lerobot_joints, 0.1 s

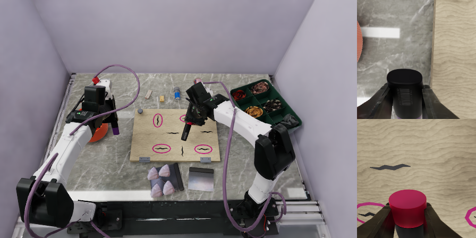R joints 30 101 80 -40 8 47, 358 -88 134, 49 14 -86, -24 -93 -29, 25. L joints -13 80 68 -32 -3 -11, 365 230 201, 71 -9 -70, -4 -99 9, 25. Camera -152 30 972, 53 -7 -85, -8 -100 3
{"right_j1.pos": 30.1, "right_j2.pos": 100.7, "right_j3.pos": 79.9, "right_j4.pos": -39.8, "right_j5.pos": 8.4, "right_j6.pos": 46.7, "right_grip.pos": 29, "left_j1.pos": -12.7, "left_j2.pos": 80.0, "left_j3.pos": 67.7, "left_j4.pos": -32.5, "left_j5.pos": -3.2, "left_j6.pos": -10.8, "left_grip.pos": 29}

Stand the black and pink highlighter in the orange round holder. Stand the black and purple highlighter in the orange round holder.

{"right_j1.pos": 33.8, "right_j2.pos": 93.2, "right_j3.pos": 74.1, "right_j4.pos": -18.8, "right_j5.pos": 8.1, "right_j6.pos": 27.5, "right_grip.pos": 9, "left_j1.pos": -0.1, "left_j2.pos": 70.3, "left_j3.pos": 54.3, "left_j4.pos": -0.6, "left_j5.pos": 10.2, "left_j6.pos": 2.1, "left_grip.pos": 8}
